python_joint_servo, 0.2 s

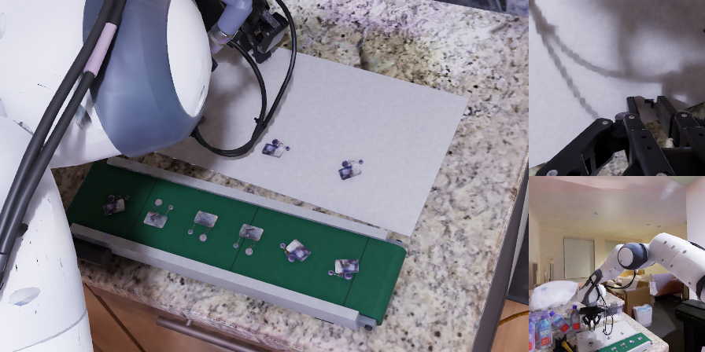R joints 6 50 -5 -86 5 135 41, 710 14 25, 0 -1 -100, 67 74 -1, 24. Camera 9 -204 863, 51 19 -84, 10 -98 -16
arm.servo_j([0.101, 0.868, -0.094, -1.493, 0.095, 2.351, 0.713])
arm.gripper.move(0.024)

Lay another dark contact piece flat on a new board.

arm.servo_j([0.095, 0.913, -0.088, -1.439, 0.097, 2.335, 0.706])
arm.gripper.move(0.025)
